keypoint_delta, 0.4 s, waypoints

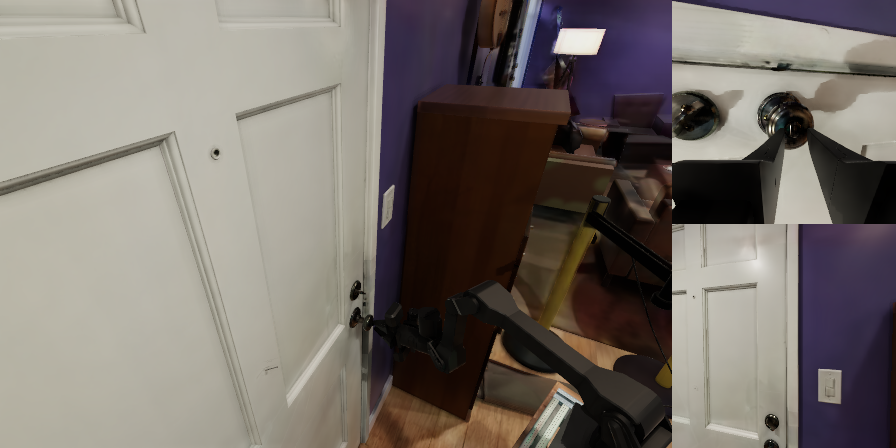R 102 794 703, -78 22 58, 21 97 -8, 20. Camera 612, -2 52 86, 100 3 0

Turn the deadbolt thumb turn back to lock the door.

R509468490485489481518493527
